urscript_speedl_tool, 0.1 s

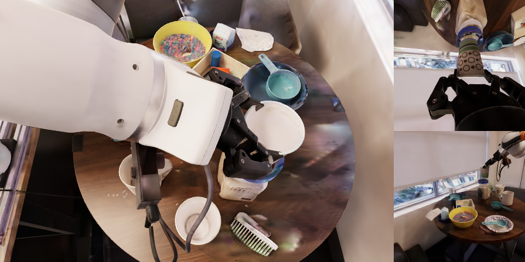R 105 326 167, 76 63 15, -19 -1 98, 78. Camera 619, 1 89 46, 100 -1 0

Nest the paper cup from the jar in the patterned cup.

speedl(in_tool([0.045, -0.049, -0.044, -0.01, -0.03, -0.01]), a=5)
rq_move(26)
